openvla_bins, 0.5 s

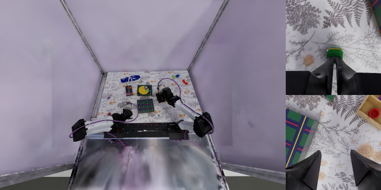R 171 34 953, -34 -17 92, 87 -44 24, 50. L -140 189 967, 21 -27 94, 96 22 -15, 3. Camera 958, -2 -50 -86

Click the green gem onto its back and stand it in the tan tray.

126 104 134 129 93 129 151 143 90 107 132 158 133 0
